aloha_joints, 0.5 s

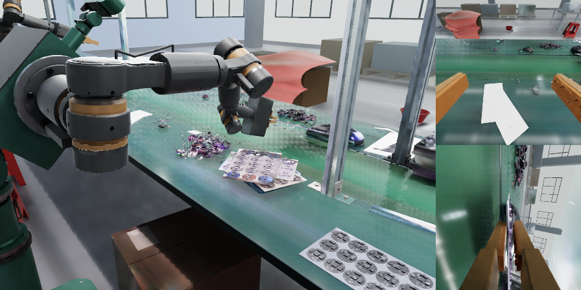R joints 41 97 122 54 16 -44 -133, 761 -104 95, 94 6 -35, 35 4 94, 6. L joints -128 -5 13 -143 90 -91 132, 321 495 366, 93 -1 -36, 0 -100 1, 72. Camera -172 -891 479, 59 71 -38, 77 -64 0
[-2.238, -0.090, 0.235, -2.488, 1.575, -1.583, 2.302, 1.00, 0.710, 1.688, 2.128, 0.946, 0.272, -0.763, -2.324, 0.08]

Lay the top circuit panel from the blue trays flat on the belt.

[-2.238, -0.090, 0.235, -2.488, 1.575, -1.583, 2.302, 1.00, 0.669, 1.708, 2.135, 0.887, 0.291, -0.751, -2.336, 0.00]
